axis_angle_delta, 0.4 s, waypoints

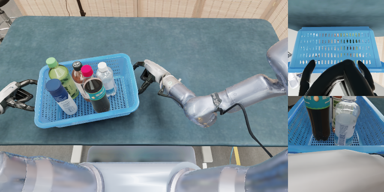R 385 37 91, -18 84 -51, 98 21 1, 96, tips -16 77 132, -24 158 132, -27 83 82, -42 84 70, -57 82 62. L 308 372 86, 23 -95 -21, 97 24 -1, 90, tips 21 76 133, 33 154 134, 32 80 79, 45 82 66, 61 82 59. Camera -12 -8 666, 51 1 -86, 4 -100 1

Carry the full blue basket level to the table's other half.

right position: -0.1 0.4 -0.2; rotation: 0.77 -0.38 0.52 1.5
left position: 0.2 -0.7 0.1; rotation: -0.55 -0.50 -0.67 2.7; gripper: 9.5; thumb: 0.0 0.1 0.0; index: 0.0 -0.1 0.0; little: 0.0 0.0 0.0
